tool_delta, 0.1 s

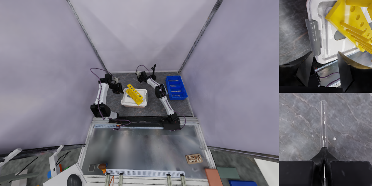R -51 918 728, -62 59 51, 63 -1 78, 0. L -231 735 422, 45 86 23, 89 -43 -13, 51. Camera 955, -3 87 49, 100 4 0

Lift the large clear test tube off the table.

R486496499502493501500 L500500500500500500498
